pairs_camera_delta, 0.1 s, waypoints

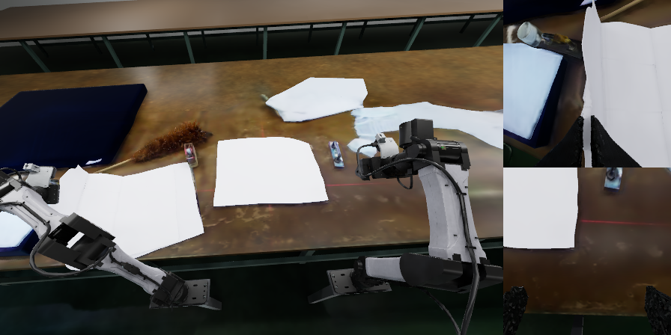R 409 14 663, -2 18 98, 100 -6 3, 94. L -738 94 714, -42 4 91, 91 4 42, 8. Camera 857, -3 -62 -78

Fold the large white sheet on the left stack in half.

R: position x=+0 y=+0 z=+0 | L: position x=+38 y=-22 z=-23 rotation rx=+0.4 ry=-4.7 rz=+0.1 grip=-8
